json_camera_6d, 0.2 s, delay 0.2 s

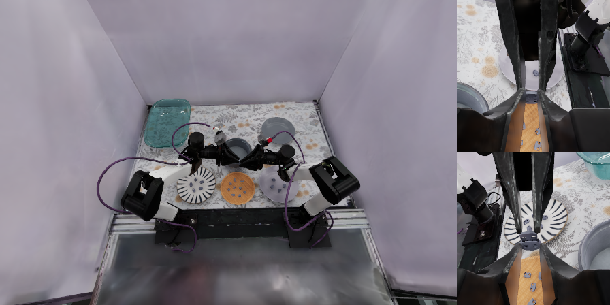R 59 44 859, -100 -7 -1, 4 -64 77, 21. L 38 29 843, 100 5 3, -1 70 -72, 15. Camera 941, -2 -51 -86
{"right": {"position": [0.059, 0.044, 0.859], "rotation": [0.062, -0.769, -0.637, 0.035, -0.636, 0.771], "gripper": 0.021}, "left": {"position": [0.038, 0.029, 0.843], "rotation": [0.056, -0.714, -0.698, -0.008, 0.699, -0.715], "gripper": 0.015}}

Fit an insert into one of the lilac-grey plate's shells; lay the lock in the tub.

{"right": {"position": [0.059, 0.044, 0.859], "rotation": [0.064, -0.767, -0.638, 0.036, -0.638, 0.770], "gripper": 0.000}, "left": {"position": [0.040, 0.032, 0.845], "rotation": [0.066, -0.726, -0.684, -0.013, 0.685, -0.729], "gripper": 0.000}}
